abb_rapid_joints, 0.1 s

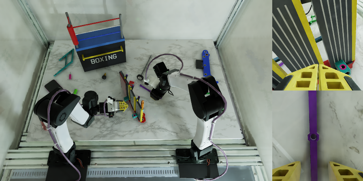R joints 25 110 67 -35 -7 -29, 344 -132 13, 15 20 -97, 80 -60 0, 33. L joints -25 105 18 71 55 30, 231 36 91, 13 -98 -15, -95 -9 -28, 0. Camera -170 -5 946, 50 -1 -87, -1 -100 1
T_ROB_R: MoveAbsJ [25.0,109.9,67.4,-34.6,-7.3,-28.7], vmax, fine, tool0;
T_ROB_R: g_MoveTo 32.8;
T_ROB_L: MoveAbsJ [-25.0,104.8,18.1,71.1,55.1,30.3], vmax, fine, tool0;
T_ROB_L: g_MoveTo 0.0;

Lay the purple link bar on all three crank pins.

T_ROB_R: MoveAbsJ [25.0,109.9,67.4,-34.5,-7.3,-28.7], vmax, fine, tool0;
T_ROB_R: g_MoveTo 31.9;
